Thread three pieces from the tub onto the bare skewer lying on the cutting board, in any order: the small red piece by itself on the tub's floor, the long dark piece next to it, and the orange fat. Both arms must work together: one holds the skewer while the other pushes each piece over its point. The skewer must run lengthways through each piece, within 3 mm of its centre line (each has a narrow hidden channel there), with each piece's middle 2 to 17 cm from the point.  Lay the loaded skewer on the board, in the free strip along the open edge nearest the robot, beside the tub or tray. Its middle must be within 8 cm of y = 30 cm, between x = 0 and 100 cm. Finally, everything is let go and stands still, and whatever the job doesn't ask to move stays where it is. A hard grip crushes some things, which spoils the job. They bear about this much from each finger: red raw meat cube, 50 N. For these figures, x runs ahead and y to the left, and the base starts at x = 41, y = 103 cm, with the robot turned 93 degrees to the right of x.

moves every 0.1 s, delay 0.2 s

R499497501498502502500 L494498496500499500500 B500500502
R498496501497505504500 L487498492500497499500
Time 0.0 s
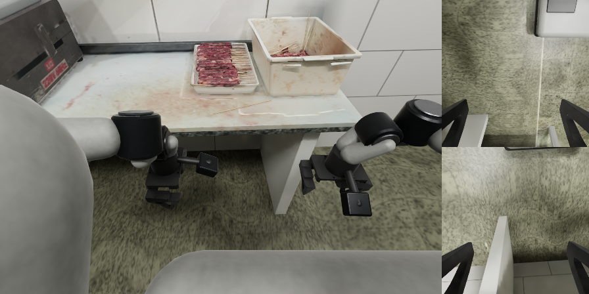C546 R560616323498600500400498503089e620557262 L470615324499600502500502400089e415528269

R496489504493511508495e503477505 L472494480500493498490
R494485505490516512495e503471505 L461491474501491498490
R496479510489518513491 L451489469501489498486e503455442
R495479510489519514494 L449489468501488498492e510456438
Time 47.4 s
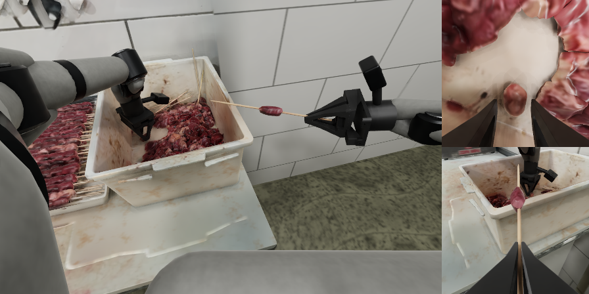C546 R542571337406523523524500597003e619519252 L439619375501600499572498430032e438533298

L500505501
L500505501
L500503501
hold
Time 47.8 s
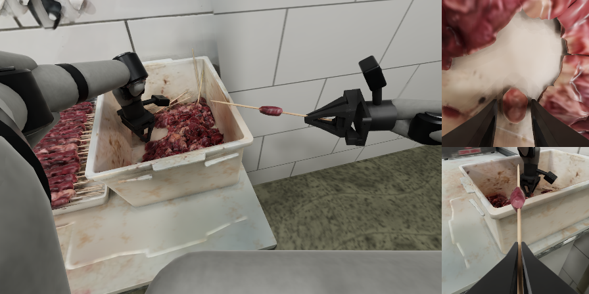C546 R542571337406523523524500597003e619519252 L439621375501600499572499430032e438534299

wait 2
L500501500500501501494
L500501500500501501494
L500500500500501500488
L500500500500500500488
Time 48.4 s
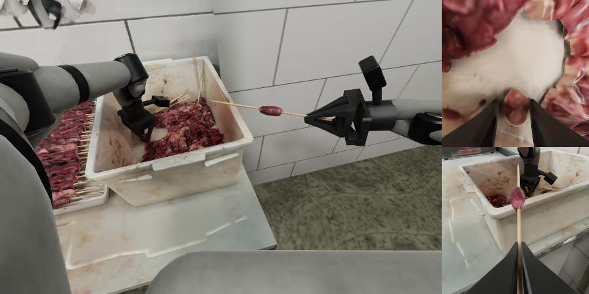C546 R542571337406523523524500597003e619519252 L439621376501600500571499430029e439535299

L499500499500500500488
L499500499499500500488
L499500499500500500494
L499500500500500500494
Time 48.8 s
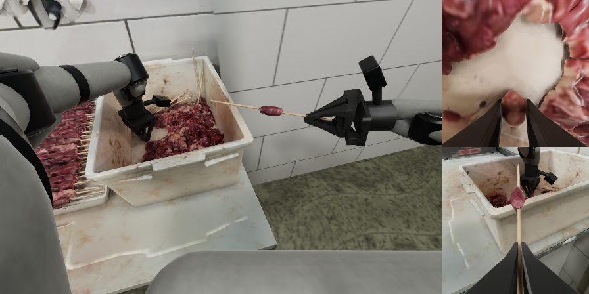C546 R542571337406523523524500597003e619519252 L439621376501600500571499430022e439535299

L501492500500500500494
L502485500500500500504
L504470501500504500500
L504459499500507500500
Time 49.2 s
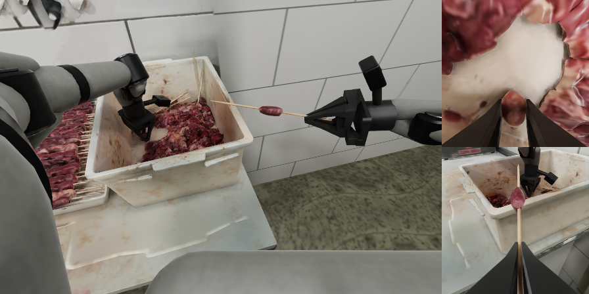C546 R542571337406523523524500597003e619519252 L440620376501600500571500429022e439534299

L505446499500514501500
L505439499500520501500
L510439497501523501500
L513442493501524502500
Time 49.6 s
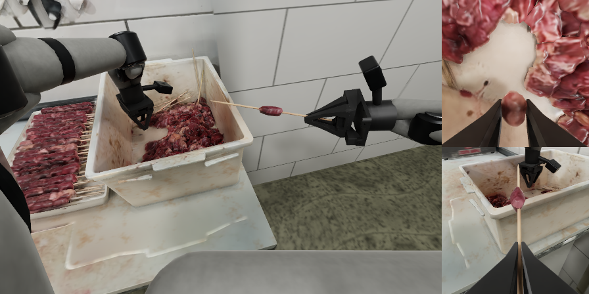C546 R542571337406523523524500597003e619519252 L442605375501600499560499420022e437524295

L521452485500524502500
L526458481500524501500
L535465476500525501500
L538470473500525502500
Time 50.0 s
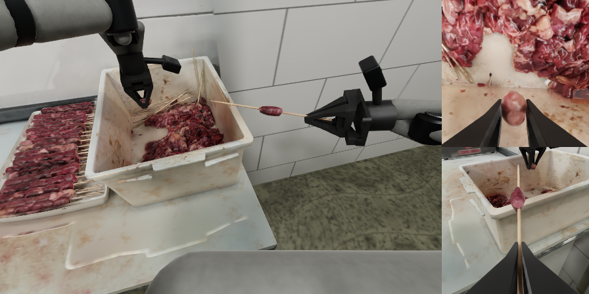C546 R542571337406523523524500597003e619519252 L450585371499600500529500404022e435511287

L542474470500525502500
L542474470500525501500
L540479473500521501500
L537483477500517502500
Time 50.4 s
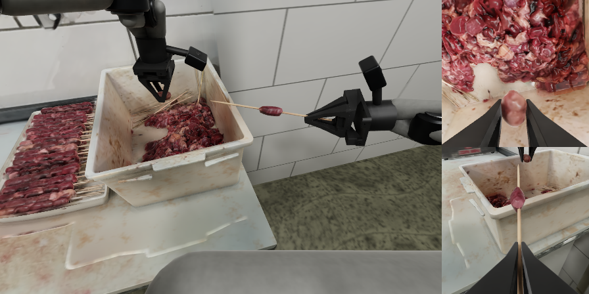C546 R542571337406523523524500597003e619519252 L467573360497600501493500400022e433503280

L533492482499510501500
L530497488499504501500
L522501492
L516501495
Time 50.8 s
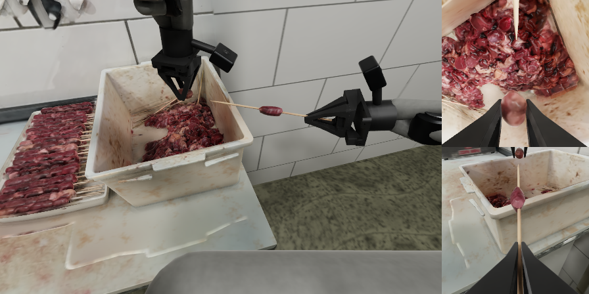C546 R542571337406523523524500597003e619519252 L480568353496600502474501403022e434499277

L507500497
L503500498
L501499498
L501499498
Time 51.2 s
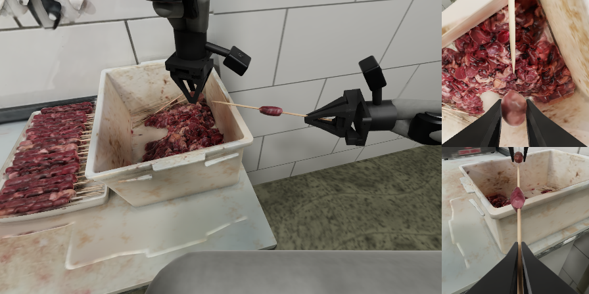C546 R542571337406523523524500597003e619519252 L485568351496600501473500404022e436498279

L501499498
L501500498
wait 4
L503501500500501500500
L505502499
L507502499500502500500
L508503499
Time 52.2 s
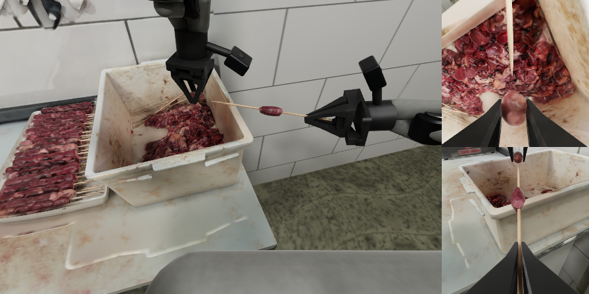C546 R542571337406523523524500597003e619519252 L486568350496600501473499404022e437498279

L509502499
L510501499
L510501499
L510500499
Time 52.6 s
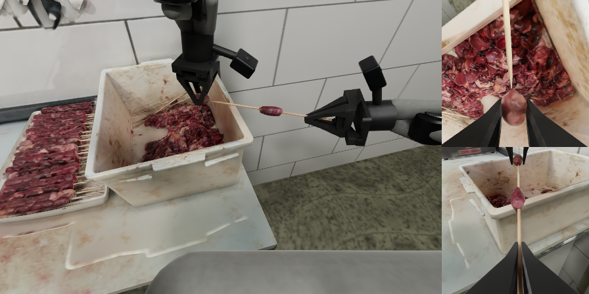C546 R542571337406523523524500597003e619519252 L489569350495600500472499404022e438498280

L512500499
L513499499
L518499498
L523499497
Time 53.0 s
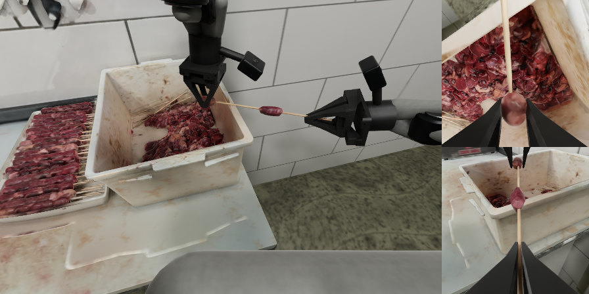C546 R542571337406523523524500597003e619519252 L492570349495600500472499404022e439498281

L526500496
L527499496
L529498495501503498500
L529498495501503498500
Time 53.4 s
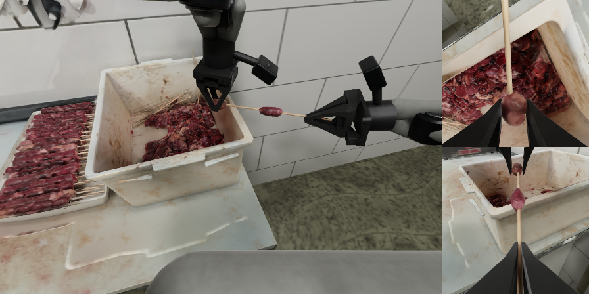C546 R542571337406524523524500597003e619519252 L498571347494600500474498404022e443498284

L525498495500503499500
L522498496500503499500
L519497496
L517497497
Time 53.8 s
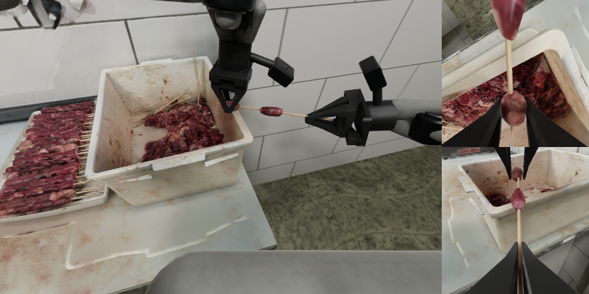C546 R543571337406524523524500597003e619519252 L505571346494600500473499404022e446498286

L515498498
L514497499
L512497499
L511497500
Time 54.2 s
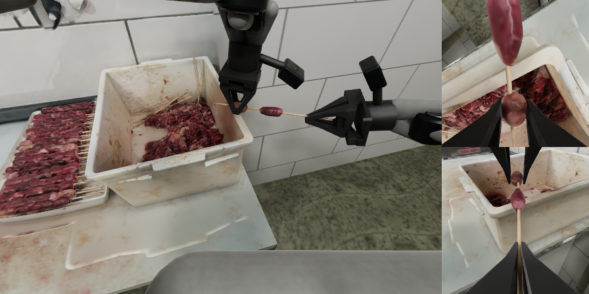C546 R543571337406524523524500597003e619519252 L509571344494600500472498404022e448499288

L510497500
L511498500
L509498501
L507497501
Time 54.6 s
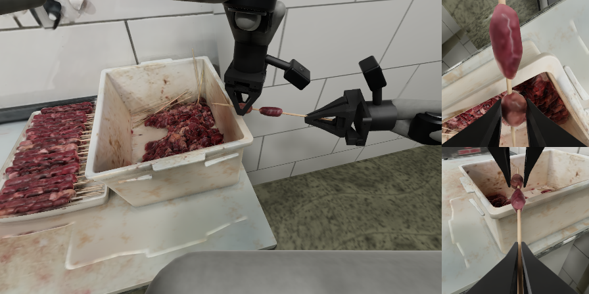C546 R542571337406524523524500597003e619519252 L511571344494600500472498404022e449499289

L505497501
L505497501
L504497502
L504497502
L503498502
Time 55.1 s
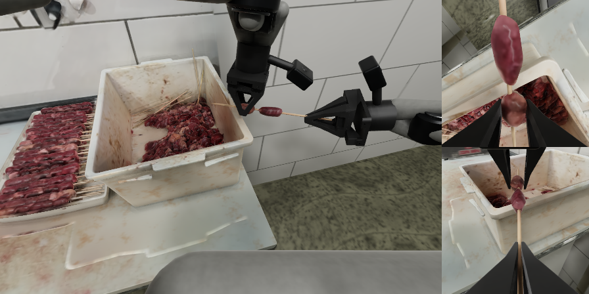C546 R542571337406523523524500597003e619519252 L512571343495600500471498404022e450499289

L502499502
L502499501
hold
hold
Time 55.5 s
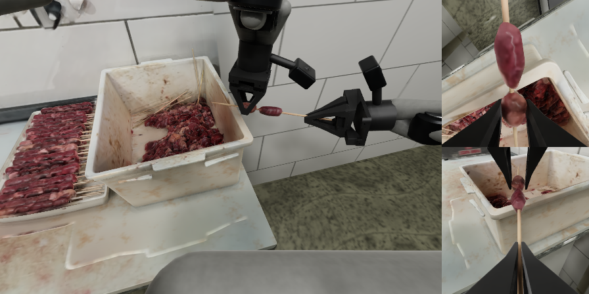C546 R542571337406523523524500597003e619519252 L513571344495600500471499404022e450499289

hold
L499500500500500500514
L499500500500500500511
L499500500500500500508
hold
